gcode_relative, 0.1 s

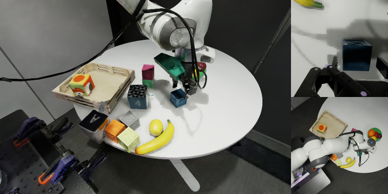R 656 -238 62, 0 1 -100, 44 90 1, 78. Camera 207 -415 478, 56 46 -69, 61 -79 -3

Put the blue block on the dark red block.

G91 G1 X0.5 Y-0.3 Z-2.8 A0.0 B0.0 C0.0 S78.1
